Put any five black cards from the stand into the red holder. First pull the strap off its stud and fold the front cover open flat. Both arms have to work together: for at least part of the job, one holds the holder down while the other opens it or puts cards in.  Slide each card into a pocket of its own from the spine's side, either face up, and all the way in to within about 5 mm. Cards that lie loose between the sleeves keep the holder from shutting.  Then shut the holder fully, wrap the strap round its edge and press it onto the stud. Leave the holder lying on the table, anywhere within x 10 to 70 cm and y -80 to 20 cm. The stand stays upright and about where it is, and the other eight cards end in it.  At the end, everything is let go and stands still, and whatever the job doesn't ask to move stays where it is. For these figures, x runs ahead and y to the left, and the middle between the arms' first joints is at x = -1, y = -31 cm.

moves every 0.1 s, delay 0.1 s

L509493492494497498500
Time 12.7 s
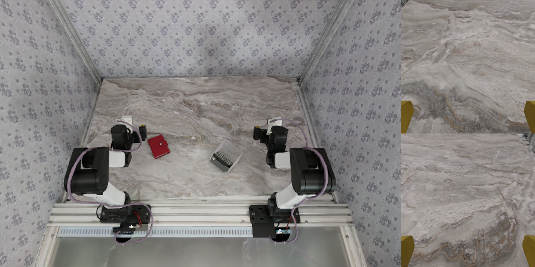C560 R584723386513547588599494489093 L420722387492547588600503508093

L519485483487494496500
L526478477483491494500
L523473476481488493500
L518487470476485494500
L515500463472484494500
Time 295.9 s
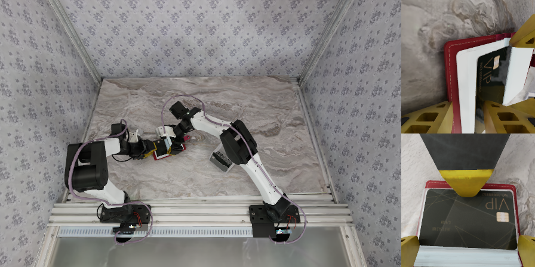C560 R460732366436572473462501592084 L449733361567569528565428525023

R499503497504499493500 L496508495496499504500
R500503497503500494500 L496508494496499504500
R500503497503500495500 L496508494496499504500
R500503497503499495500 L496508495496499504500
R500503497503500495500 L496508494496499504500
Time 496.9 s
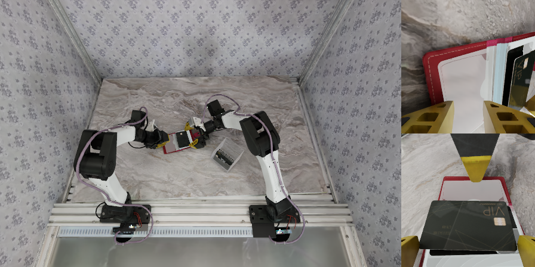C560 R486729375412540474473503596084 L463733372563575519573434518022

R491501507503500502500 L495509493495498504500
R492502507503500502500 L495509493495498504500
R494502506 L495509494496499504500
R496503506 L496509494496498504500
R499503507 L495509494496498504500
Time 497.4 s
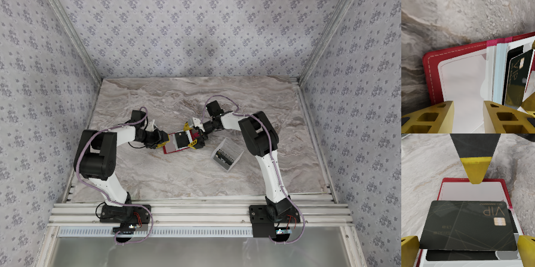C560 R485730375411538474472502596084 L463733372563575519573434518022

R501503507 L495509494496498504500
R502503507 L495509493495498504500
R504503507 L495509493495498504500
R503502507 L495509493495498504500
R502502507 L495509494496498504500
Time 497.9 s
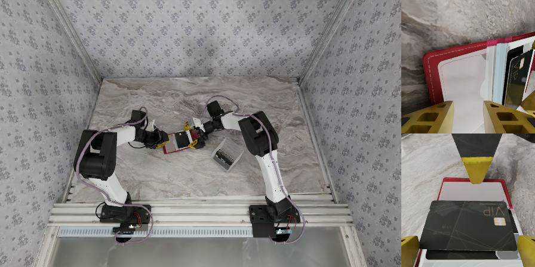C560 R485730375411538474471500596084 L463733372563575519573434518022

R501502506 L495509494496498504500
R500502506 L495509494496498504500
R500502506 L495509493495498504500
R500502506 L495509493495498504500
R500502505 L495509493495498504500
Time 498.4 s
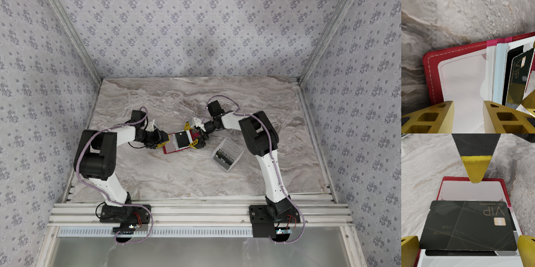C560 R486730376411537473471500596084 L463733372563575519573434518022

R500502504 L495509494496498504500
R500502504 L496509494496499504500
R500502504 L495509494496498504500
R500501504 L495509493495498504500
R500501504 L495509493495498504500
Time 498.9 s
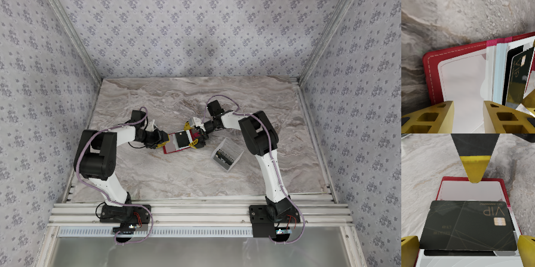C560 R486730376411538473471500596084 L463733372563575519573434518022

R501502503 L495509493495498504500
R501502502 L495509494496498504500
L495509494496498504500
L495509494496498504500
L495509493495498504500
L495509493495498504500
R500502500 L495509493495498504500
R500503500 L495509494496498504500
R501503500 L495509494496498504500
R501504500 L495509494496498504500
R503504500 L495509493495498504500
R504504501 L495509493495498504500
R506503502 L495509493495498504500
R508503502 L495509494496498504500
R507503501 L495509494496498504500
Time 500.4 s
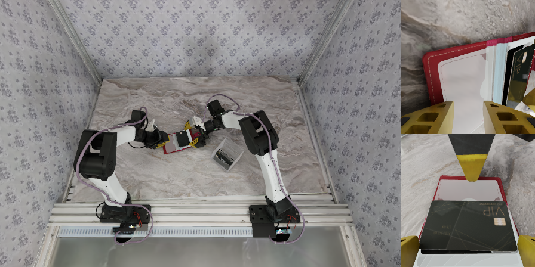C560 R487730377411538474472500596084 L463733372563575519573434518022

R505503500 L495509494496498504500
R503503499 L495509493495498504500
R503504498 L495509493495498504500
R503503498 L495509493495498504500
R503503498 L495509494496498504500
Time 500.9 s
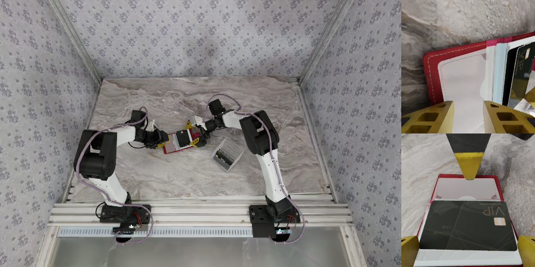C560 R487730378411538475473500596084 L463733372563575519573434518022

R503503498 L495509494496498504500
R502503498 L495509494496498504500
R501503498 L495509493495498504500
R499502498 L495509493495498504500
R498502497 L495509493495498504500
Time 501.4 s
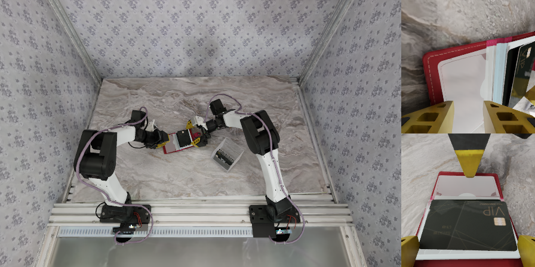C560 R488730378411538475472499596084 L463733372563575519573434518022

R499502497 L495509494496498504500
R499502497 L495509494496498504500
R499502497 L495509494496498504500
R499502498 L495509493495498504500
R499502498 L495509493495498504500
R500502499 L495509493495498504500
R500502499 L495509494496498504500
R500502499 L495509494496498504500
R500502499 L495509494496498504500
L495509493495498504500
L495509493495498504500
L495509493495498504500
L495509494496498504500
R501498500499501499500 L495509494496498504500
R503494500500501498500 L495509494496498504500
R503489500501501494500 L495509494496498504500
R503484500502501490500 L495509494496498504500
R502481500504500487500 L495509495496498504500
R501478499506500485500 L495509495496498504500
R500475499506501484500 L495509494496498504500
R499472499507501483500 L495509494496498504500
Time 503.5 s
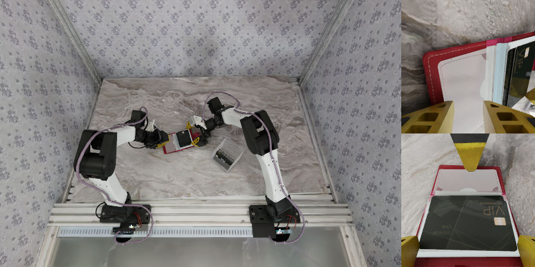C560 R489730378417550475472501596084 L463733372563575519573434518022

R498470498507501481500 L495509495496498504500
R497468498508500480500 L495509494496498504500
R497466498509499479500 L495509494496498504500
R498465498509499478500 L495509494496498504500
R497467498508500481500 L495509495496498504500
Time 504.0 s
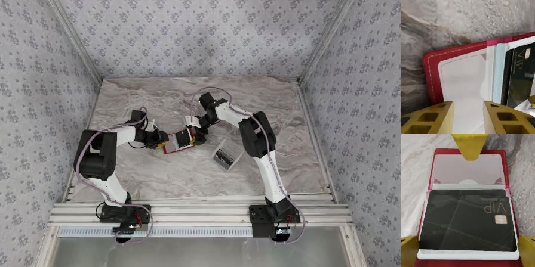C560 R487728378436574478471503596084 L463733372563575519573434518022

R495471498507500485500 L495509494496498504500
R493478498505501488500 L495509494496498504500
R491481498505501489500 L495509494496498504500
R490481499504502491500 L495509495496498504500
R488480499504502493500 L495509495496498504500
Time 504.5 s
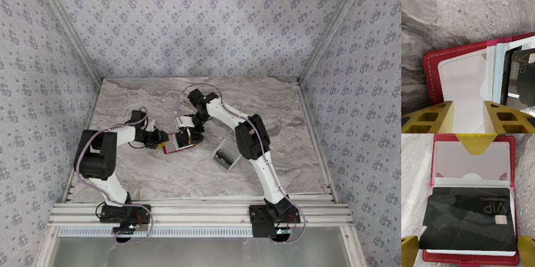C560 R486726377453586482469503595084 L463733372563575519573434518022

R490480499503503497500 L495509494496498504500
R491482500502503500500 L495509494496498504500
R492484500501503502500 L496509494496499504500
R492485500501503503500 L495509495496498504500
R491486500501503503500 L495509495496498504500
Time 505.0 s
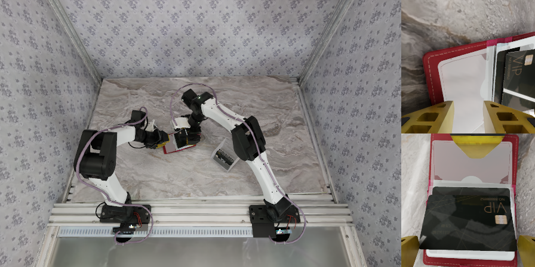C560 R485726376460590485469502595084 L463733372563575519573434518022

R491486500501502503500 L495509495496498504500
R491486500501502504500 L495509495496498504500
R491485500500502504500 L495509494496498504500
R491485500500502504500 L495509494496499504500
R491485500500502504500 L495509495496498504500
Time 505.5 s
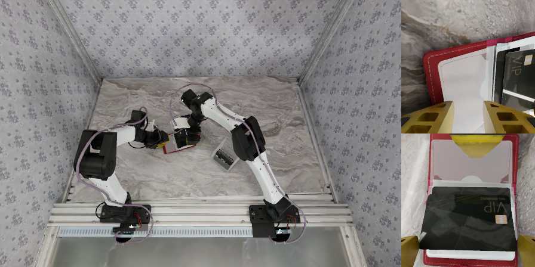C560 R485727376460591485470502595084 L463733372563575519573434518022

R491485500500502504500 L495509494496498504500
R492485500501502504500 L495509495496498504500
R493485501501501504500 L495509495496498504500
R493486502502500505500 L495509494496498504500
R494487502502500505500 L495509495496498504500
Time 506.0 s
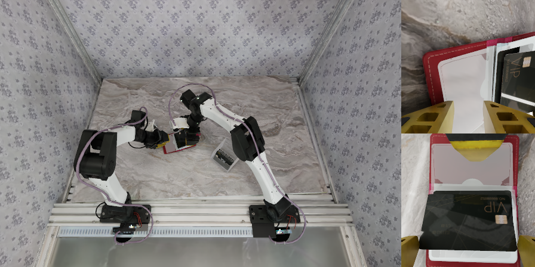C560 R484726376460590485472503596084 L463733372563575519573434518022

R495489502501499504500 L495509495496498504500
R496489501501499504500 L495509495496498504500
R496489502502499504500 L495509494496498504500
R498493500 L495509494496498504500
R499494501 L495509494496499504500
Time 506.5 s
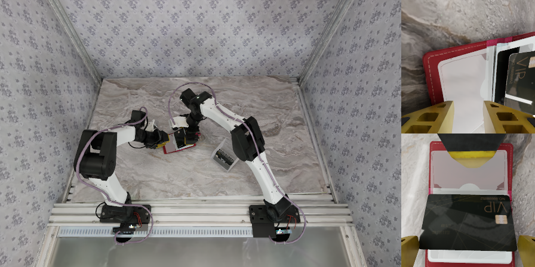C560 R483725376458590485472503596084 L463733372563575519573434518022

R500494500 L495509495496498504500
R500495500 L495509495496498504500
R501496500 L495508495496498504500
L495509495496498504500
R501503500 L495509495496498504500
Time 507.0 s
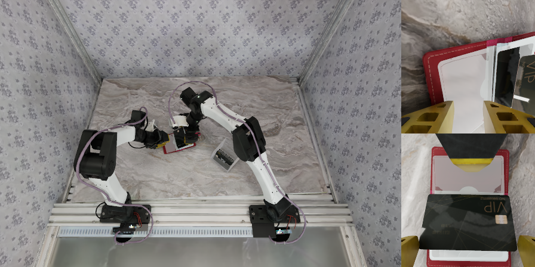C560 R482722376457589486472501596084 L463733372563575519573434518022

R501504500 L495509495496498504500
R501503500 L495509494496498504500
R501503500 L495509495496498504500
R501503500 L495509494496498504500
R500502501 L495509494496498504500
R500502501 L495509495496498504500
R501502500 L495509494496498504500
L495509494496498504500
R497504502498500504500 L495509495496498504500
R493506503498499508500 L495509495496498504500
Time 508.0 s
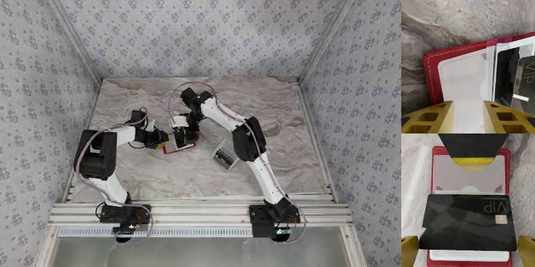C560 R482723376457589486471501596084 L463733372563575519573434518022

R491510501496499512500 L495509495496498504500
R491512501495499515500 L495509495496498504500
R491510502496500516500 L495509495496498504500
R488505503497500517500 L495509495496498504500
R485499503499500515500 L495509494496498504500
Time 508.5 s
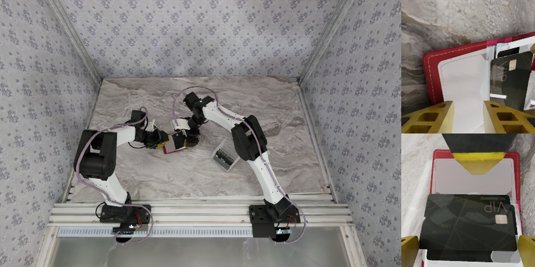C560 R480730375445581479470504595084 L463733372563575519573434518022

R484497502500500511500 L495509494496498504500
R488496501500500507500 L495509495496498504500
R489496500500501505500 L495509495496498504500
R490499499499501503500 L495509494496498504500
R490500498 L495509494496498504500
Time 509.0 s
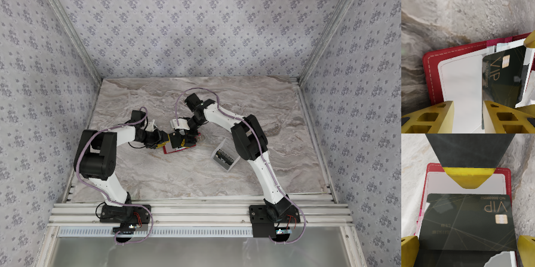C560 R477730376438576480469500595084 L463733372563575519573434518022

R488500496 L495509495496498504500
R486500495 L495509494496498504500
R487500496 L495509495496498504500
R489500498 L495509494496498504500
R492500501 L495509494496498504500
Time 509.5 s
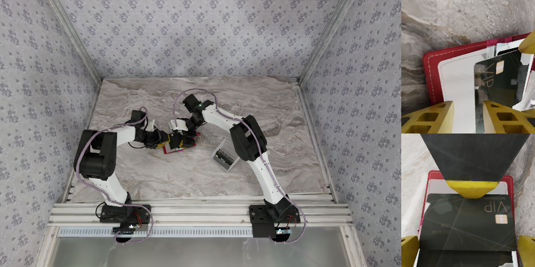C560 R475730374438576480469500595084 L463733372563575519573434518022

R493500502 L495509495496498504500
R493500502 L495509495496498504500
R493500502 L495509495496498504500
R494501501 L495509494496498504500
R495503500 L495509494496498504500
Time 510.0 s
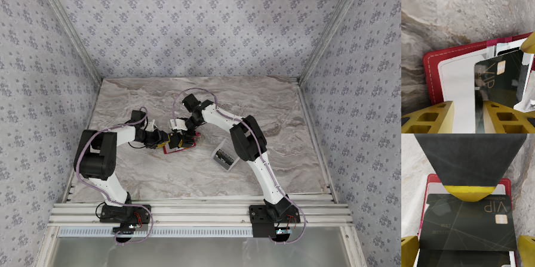C560 R475729375438576480470500595084 L463733372563575519573434518022

R495503500 L495509494496498504500
R496503500 L495509495496498504500
R498502500 L495509495496498504500
L495509494496498504500
L495509494496498504500
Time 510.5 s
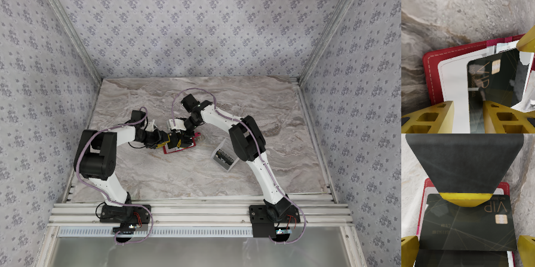C560 R473729375437575480470500595084 L463733372563575519573434518022

L495509495496498504500
L495509494496498504500
R501502500 L495509494496498504500
L495509495496498504500
R502501500 L495509495496498504500
R502501500 L495509494496499504500
L495509495496498504500
L495509495496498504500
R501500500 L495509494496498504500
R502498500 L495509494496498504500
R501496500 L495509494496498504500
R501494500 L495509495496498504500
R501492500 L495509494496498504500
R501491500 L495509495496498504500
R501489500 L495509494496498504500
R500488500 L495509494496498504500
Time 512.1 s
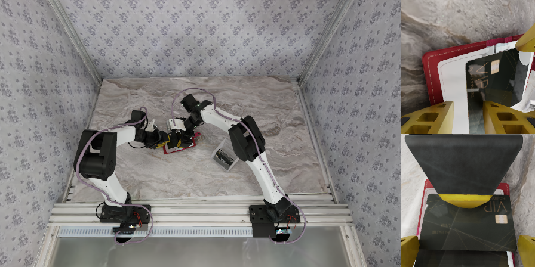C560 R473729375437575480470501595084 L463733372563575519573434518022

R499486500 L495509494496498504500
R499486500 L495509494496498504500
R499486499 L495509494496498504500
R499487499 L495509494496498504500
R499487499 L495509494496498504500
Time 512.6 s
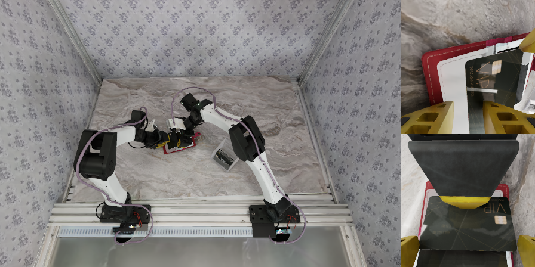C560 R473728375437575479470501595084 L463733372563575519573434518022

R499487499 L495509494496498504500
R499488499 L495509494496498504500
R499488500 L495509495496498504500
R499489500 L495509494496498504500
R499490500 L495509494496498504500
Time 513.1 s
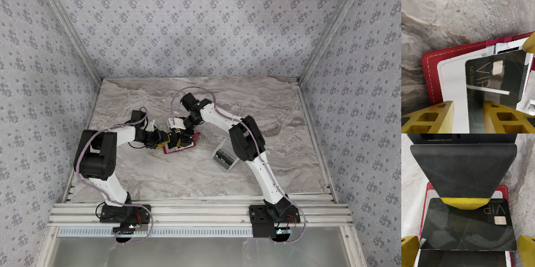C560 R473727375438575479470501595084 L463733372563575519573434518022

R500492500 L495509494496498504500
R499492500 L495509494496498504500
R499492500 L495509494496498504500
R499492500 L495509495496498504500
R499493501 L495509494496498504500
R499493501 L495509494496498504500
R499493500 L495509494496498504500
R499493500 L495509494496498504500
R499494500 L495509494496498504500
R500495500 L495509494496498504500
R500496500 L495509494496498504500
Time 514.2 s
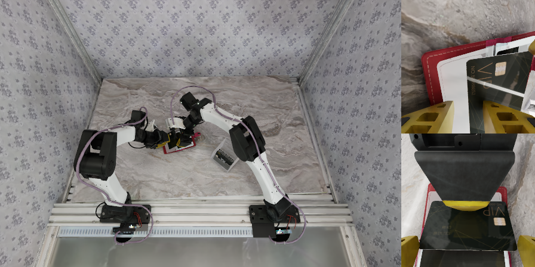C560 R473726375438576480470501595084 L463733372563575519573434518022

R500498500 L495509494496498504500
L495509494496498504500
L495509494496498504500
R500502500 L495509494496498504500
R500502500 L495509494496498504500
R500502500 L495509494496498504500
R500502500 L495509495496498504500
R500502500 L495509494496498504500
R500502500 L495509494496498504500
R500502500 L495509494496498504500
R502501501 L495509494496498504500
R505500502 L495509494496498504500
R512496503 L494504495496498504500
R519492505 L493498496496497504500
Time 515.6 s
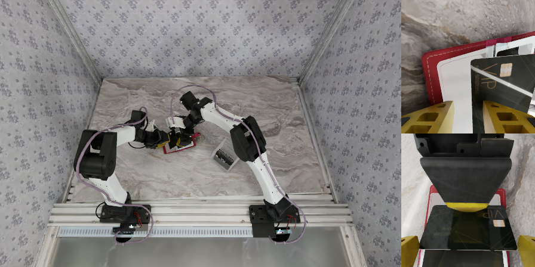C560 R473725375437575480470501595084 L463733372563575519573434518022

R532488508 L493492496496497504500
R542486510 L493487496496498504500
R539493505500499497500 L494485496496498504500
R543505502498499494500 L494481496496498505500
R546514499496498492500 L495477499498498506500
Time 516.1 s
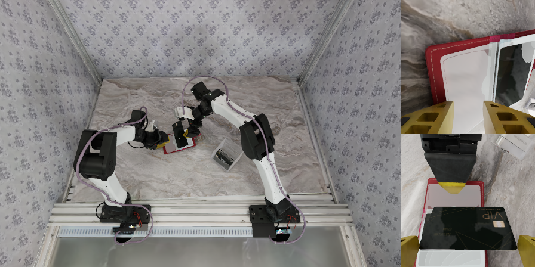C560 R483713382431571485472494596084 L463733370562577516574436521022

R551515500495498492500 L495472501499498506500
R541515498495498492500 L497472505502498505500
R543513499496498493500 L500466510504499505500
R544513497496497493500 L502462512505499506500
R545512497496497494500 L503461512505499507500
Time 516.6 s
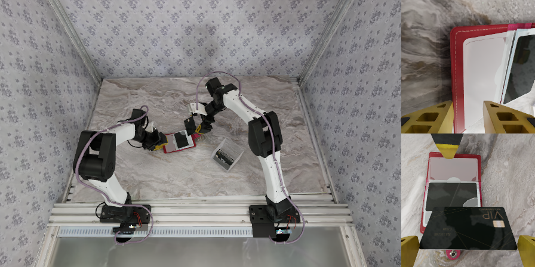C560 R496713386433572484472495596084 L461731368554583511579445526022

R544513497495497494500 L514456515504499509540
R542514497495498494500 L525453517503498510540
R535515494495497493500 L529453519503497510535
R524514491495497494500 L526466517500496514515
R515514489495497494500 L520482513496494518508
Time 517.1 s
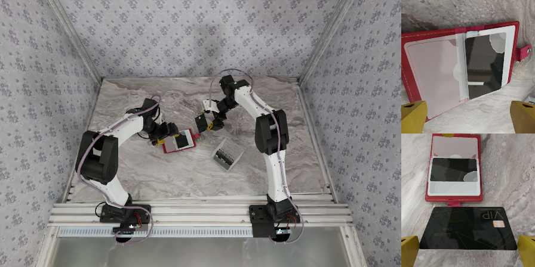C560 R508713389433572485473495596084 L470721371545588511586453520072

R510513489495497494500 L518496511494493520500
R509513489495498494500 L514500508495493518500
R509513490495498494500 L509497508497493515500
R508513490495498494500 L505494509500494511500
R508513492495499495500 L504492510502494508500
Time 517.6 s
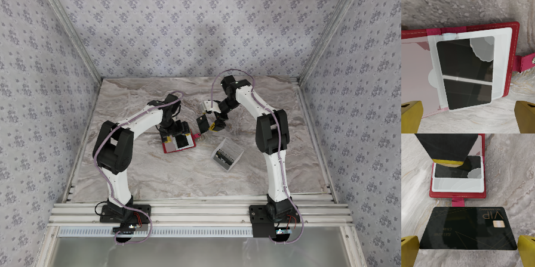C560 R510713387434573483470496595084 L478725373524597503594476524076

R507512495496499495500 L504491509502495506500
R505511497498500496500 L506491510502495505500
R504511499498500496500 L505488510503496503500
R503510501 L505489509503496502500
R502509501 L504489509504496501500
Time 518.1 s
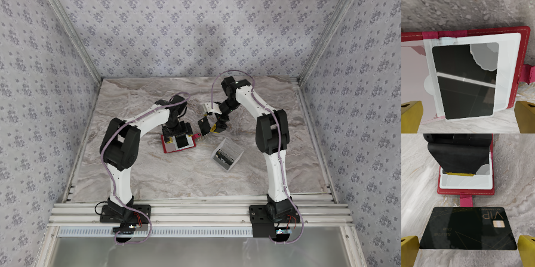C560 R511714386436574481469499595084 L479728374518598502595482525076

R500508501 L505491509504497500500
R500506501 L505489510504497499500
R500502502 L505488510504497499500
L504487510504497499500
R499499502 L504486511505497499500
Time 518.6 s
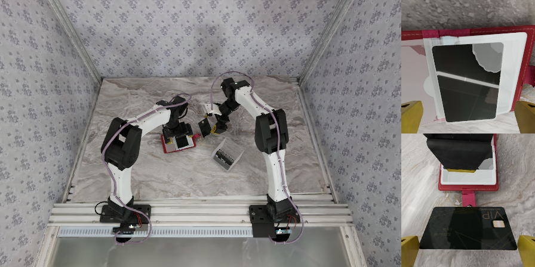C560 R512716386437575479469501595084 L479729373516599501595484526076

L505486511505497499500
L505486511505497499500
L505486510505497498500
L504488508504498499500
L502492504
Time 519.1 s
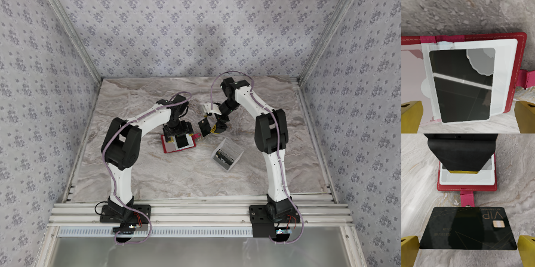C560 R511716386437575480469500595084 L480728375516599503595483528076

L501493503
L500494501
L500495501
L500495501
L500495500
L500495500
L500495501
L500496500
hold
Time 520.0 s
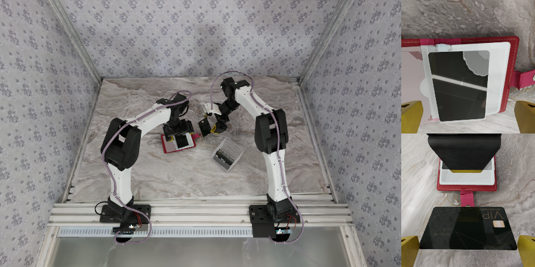C560 R511716386437575480469500595084 L481727376517598505594483528076

hold
hold
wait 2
L503506500498500505510
L505510500496500509510
L506513499495500511505
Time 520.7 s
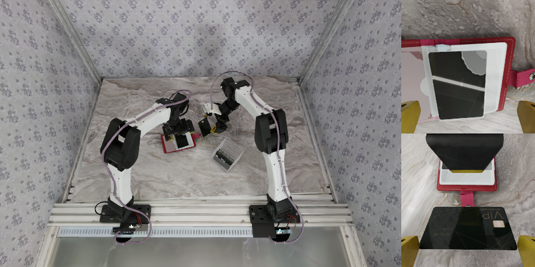C560 R511716386437575480469500595084 L482723377516598508595483527086

L501525495493499513500
L493533491490498514500
L490532491490498514500
L492528494492498510500
L493526493494498508500
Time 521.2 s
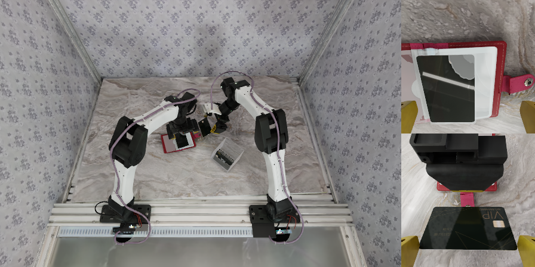C560 R511716386437575480469500595084 L484727378506600505596493527086

L494525493494499506500
L495525493494499505500
L495525493494499505500
L495525493494499505500
L495524493494499505500
